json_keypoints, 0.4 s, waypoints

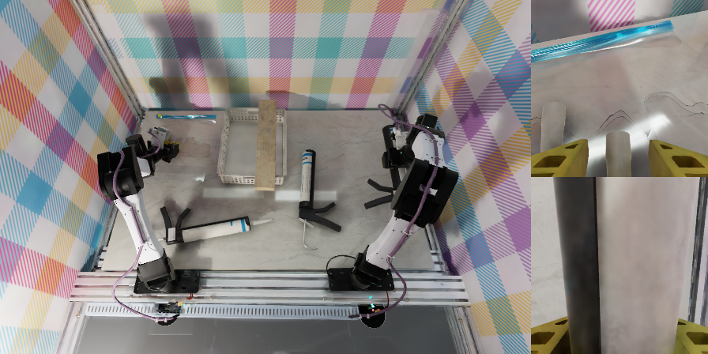R 376 -472 106, 28 -3 -96, 0 -100 3, 49. L 550 371 25, 83 -39 -40, -43 -90 0, 37. Camera -189 -9 980, 51 0 -86, -1 -100 -1
{"right": {"points": [342.2, -468.6, 221.2, 376.2, -438.1, 105.0, 376.3, -506.9, 107.3]}, "left": {"points": [451.1, 418.4, 72.8, 538.0, 345.1, 24.8, 562.6, 396.9, 24.5]}}

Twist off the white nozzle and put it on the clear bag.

{"right": {"points": [332.5, -469.0, 158.5, 353.4, -456.5, 40.3, 352.8, -482.1, 40.3]}, "left": {"points": [452.4, 418.2, 137.8, 539.5, 345.2, 89.6, 563.8, 397.4, 88.9]}}
